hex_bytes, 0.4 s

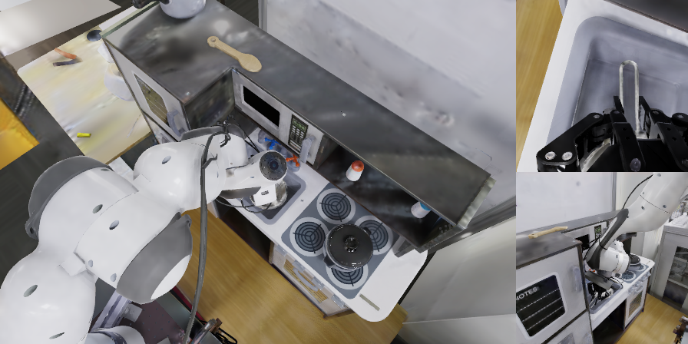R -50 974 466, -24 91 34, 46 -20 86, 23. Camera 952, 0 89 45, 100 0 0

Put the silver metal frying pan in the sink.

87F8406C57FA7EA7FB9E2
